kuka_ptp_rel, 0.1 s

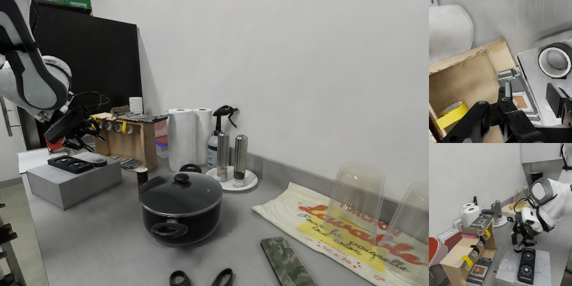R joints -2 24 27 -135 -136 154 69, 494 242 178, 65 9 -76, -76 17 -63, 40. Camera 270 -605 441, 68 67 -30, 71 -70 3

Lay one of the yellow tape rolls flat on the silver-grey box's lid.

PTP_REL {A1 -2.86, A2 1.16, A3 2.66, A4 1.94, A5 -1.21, A6 0.61, A7 8.38}
GRIP(46.7)
